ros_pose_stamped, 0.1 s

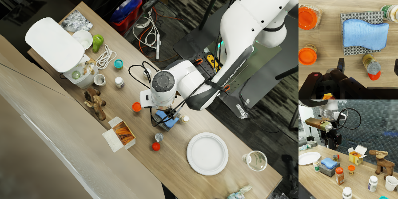R 545 31 205, 2 13 -99, -19 97 13, 72. Camera 677 96 1165, -12 -15 -98, -78 62 0
pose: {position: {x: 0.5449, y: 0.0309, z: 0.2051}, orientation: {x: -0.093, y: 0.993, z: 0.066, w: 0.019}}
gripper: {position: 0.0716}

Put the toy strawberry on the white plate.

pose: {position: {x: 0.5878, y: 0.0623, z: 0.1854}, orientation: {x: -0.133, y: 0.990, z: 0.051, w: 0.020}}
gripper: {position: 0.0725}
